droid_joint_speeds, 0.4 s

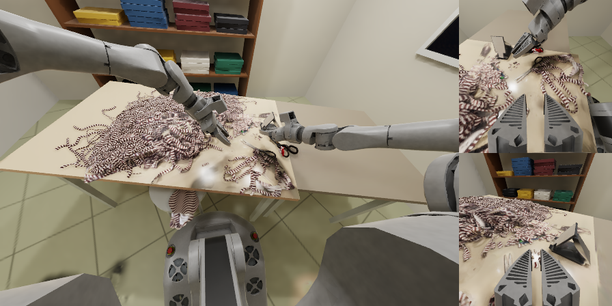R joints 69 -84 -162 -111 81 6 -7, 597 -311 75, 75 29 -59, 36 -93 -1, 23. L joints -48 34 114 -95 -67 27 -33, 505 -89 118, 0 -59 -81, -100 1 0, 47. Base. Head -10 52. Camera 47 13 591, 61 -16 -78, -15 -98 9

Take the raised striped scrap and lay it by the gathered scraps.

[0.23, -0.15, -0.05, -0.07, -0.06, -0.20, 0.03, 0.78, 0.00, 0.00, 0.00, 0.00, 0.00, 0.00, 0.00, 0.60, 0.000, 0.000, 0.000, 0.00, 0.00]
